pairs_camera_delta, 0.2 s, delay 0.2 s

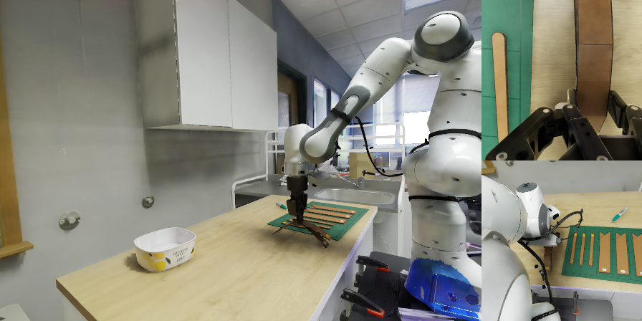R 211 221 856, 5 100 6, -59 8 -80, 34. Camera 362, -4 -100 -7

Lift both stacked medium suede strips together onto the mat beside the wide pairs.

position x=+27 y=-46 z=+26 rotation rx=+0.3 ry=+0.5 rz=+0.4 grip=-34
